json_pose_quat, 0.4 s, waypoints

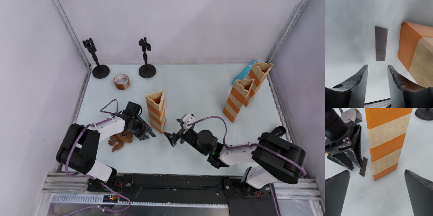R 231 26 145, 66 75 -6, 75 -66 1, 85. L 246 145 29, 28 -30 -91, 63 -66 41, 28. Camera -184 21 963, 53 6 -85, 4 -100 -4
{"right": {"position": [0.231, 0.026, 0.145], "rotation": [0.283, -0.660, -0.303, -0.626], "gripper": 0.085}, "left": {"position": [0.246, 0.145, 0.029], "rotation": [0.197, 0.907, 0.366, 0.076], "gripper": 0.028}}

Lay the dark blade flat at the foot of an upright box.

{"right": {"position": [0.231, 0.026, 0.146], "rotation": [0.284, -0.660, -0.302, -0.627], "gripper": 0.086}, "left": {"position": [0.230, 0.161, 0.105], "rotation": [0.202, 0.906, 0.363, 0.081]}}
